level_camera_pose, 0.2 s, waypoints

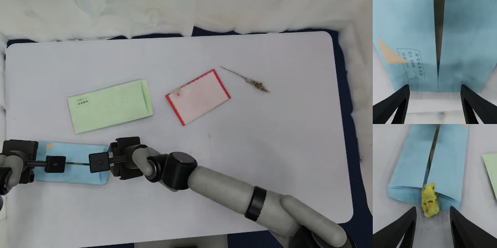R -162 696 -34, -71 70 -9, -13 0 99, 38. L -392 723 -35, -19 98 2, -8 1 -100, 59. Camera 742, 6 99 9, 100 -6 0
R459674241429570491487500599038 L402681241481598502492501400059

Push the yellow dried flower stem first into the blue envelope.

R457676240429570493490500599033 L403681241483598501492500400058
